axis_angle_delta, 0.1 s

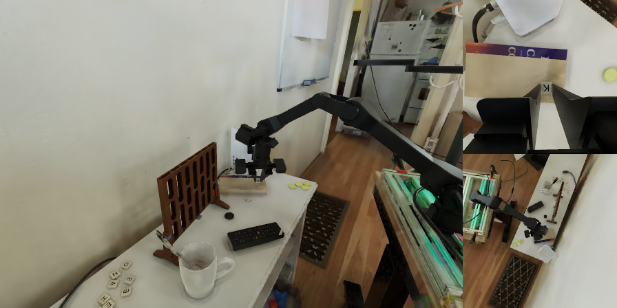R 497 -189 54, 13 -26 -96, -91 -41 -1, 15. Camera 330 565 502, 32 -86 -41, -94 -35 1

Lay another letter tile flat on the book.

position: 0.1 0.0 -0.2; rotation: -0.46 -0.17 -0.87 0.2; gripper: 0.9
